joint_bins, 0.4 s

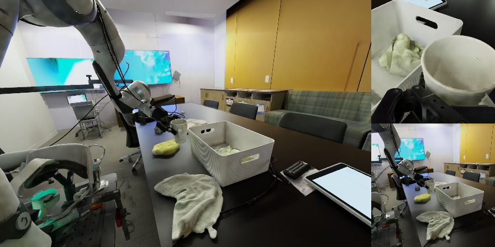R joints 31 28 18 -114 -69 99 -35, 519 251 217, 51 -72 -47, -83 -56 -5, 77. Camera 309 -341 445, 36 88 -30, 92 -39 -5

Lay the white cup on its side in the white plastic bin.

111 116 123 137 152 138 145 105
